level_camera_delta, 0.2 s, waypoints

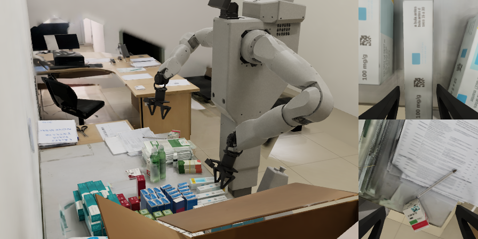R -123 744 2109, -13 98 -12, -70 0 71, 89. L 182 876 1555, -32 94 -14, -39 0 92, 48. Camera 925, 0 34 94, 100 0 0

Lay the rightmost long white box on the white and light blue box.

R500500500500500500499 L499508499500500500499
